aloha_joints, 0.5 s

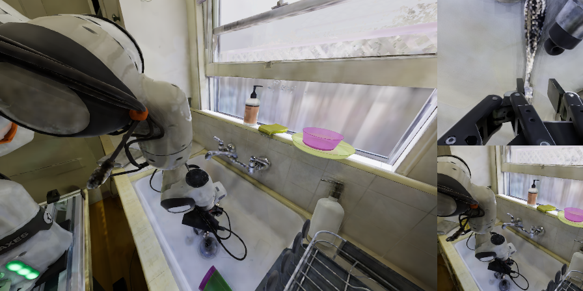R joints -42 55 22 -130 -1 193 -63, 503 -101 -109, 28 19 -94, -55 84 0, 33. Camera 238 -462 500, 58 67 -46, 76 -65 1
[-0.733, 0.953, 0.381, -2.271, -0.025, 3.363, -1.096, 0.37]

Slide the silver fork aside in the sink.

[-0.667, 1.134, 0.347, -2.103, -0.025, 3.387, -1.107, 0.37]
